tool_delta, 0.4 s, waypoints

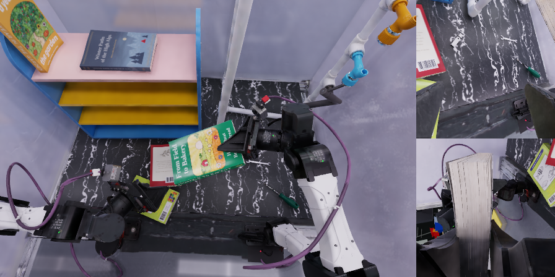R 55 532 230, -91 32 26, 34 94 4, 23. L -151 651 149, 50 32 80, 75 -63 -22, 95. Camera 903, 2 90 44, 100 -2 0

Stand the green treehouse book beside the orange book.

R532400511522531511477 L590554480489515471501
